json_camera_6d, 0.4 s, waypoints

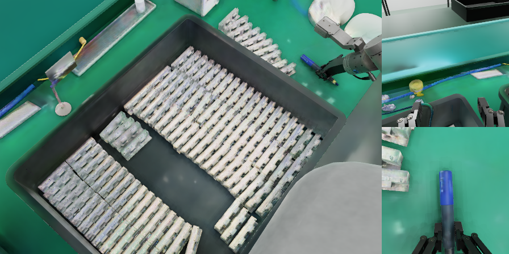R 387 -168 1073, -21 -1 98, 74 -66 15, 16. L -427 251 495, -57 -60 56, 81 -53 25, 72. Camera 907, 0 -44 -90
{"right": {"position": [0.387, -0.168, 1.073], "rotation": [-0.640, -0.755, -0.144, 0.739, -0.656, 0.151], "gripper": 0.016}, "left": {"position": [-0.427, 0.251, 0.495], "rotation": [-0.150, -0.595, -0.790, 0.809, -0.533, 0.247], "gripper": 0.072}}

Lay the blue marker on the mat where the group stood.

{"right": {"position": [0.388, -0.170, 1.073], "rotation": [-0.640, -0.755, -0.144, 0.740, -0.656, 0.149], "gripper": 0.030}, "left": {"position": [-0.427, 0.251, 0.495], "rotation": [-0.150, -0.595, -0.790, 0.809, -0.533, 0.247], "gripper": 0.072}}
